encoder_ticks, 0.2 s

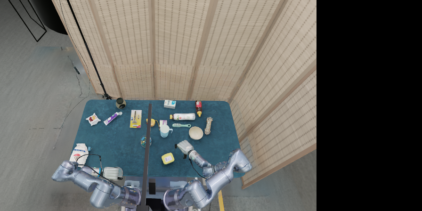R joints 40 -56 1 -123 -63 48 -25, 310 -185 143, -28 37 -88, 79 61 1, 83, tips -32 80 125, -43 150 130, -41 81 83, -52 85 62, -65 76 51. L joints -26 -72 7 -61 158 76 6, 152 292 27, 1 0 -100, 3 -100 0, 91, tips -17 72 137, -11 152 144, 11 77 95, 23 85 78, 40 86 69. Camera -98 -38 1365, 56 2 -83, 3 -100 0
2506,1409,2062,644,1326,2599,1766,83,-32,80,125,-43,150,130,-41,81,83,-52,85,62,-65,76,51,1754,1233,2133,1351,3847,2916,2112,91,-17,72,137,-11,152,144,11,77,95,23,85,78,40,86,69

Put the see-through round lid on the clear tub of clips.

2506,1409,2062,644,1326,2599,1766,88,-32,80,124,-43,150,130,-41,81,83,-52,85,62,-65,76,51,1755,1205,2132,1384,3846,2921,2108,97,-17,72,137,-10,152,144,11,77,95,23,85,78,40,86,69
